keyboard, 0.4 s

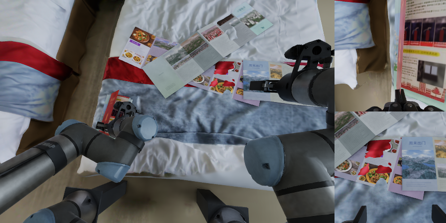R 312 474 221, 4 90 43, 100 0 -9, 87. L -287 646 114, -69 71 11, 71 70 -12, 2. Camera 717, -3 96 28, 100 3 0

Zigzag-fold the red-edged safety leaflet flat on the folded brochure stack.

L> z12
